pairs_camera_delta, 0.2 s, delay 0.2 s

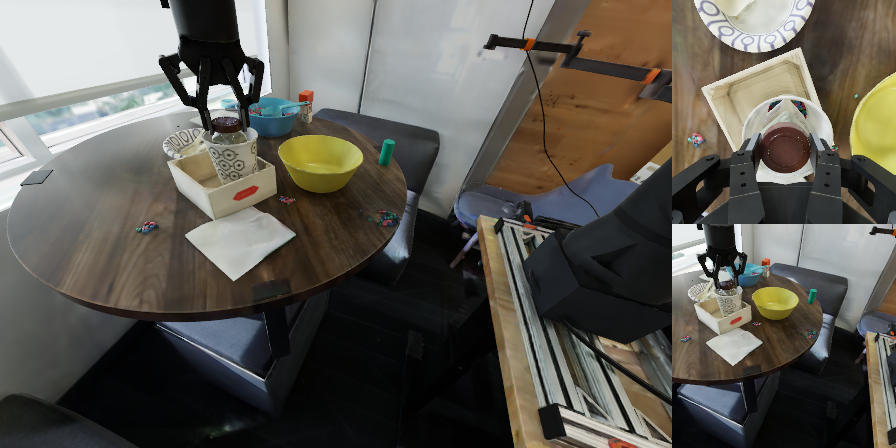R -178 -167 390, -10 75 66, 87 -26 42, 41. Camera 291, 10 -74 -66

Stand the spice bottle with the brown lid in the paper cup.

position x=+1 y=+4 z=+5 rotation rx=-0.1 ry=+0.1 rz=+0.0 grip=-40
